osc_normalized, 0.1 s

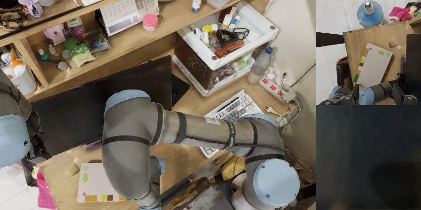R 552 -31 41, 81 -13 -58, -15 -99 1, 50. L 384 179 493, -7 1 -100, 99 -16 -7, 52. Camera 36 52 1127, 42 -26 -87, -53 -85 0

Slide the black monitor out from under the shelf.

[-0.031, -0.004, 0.001, 0.000, 0.000, 0.000, 0.78, 0.000, 0.000, 0.000, 0.000, 0.000, 0.000, -0.18]
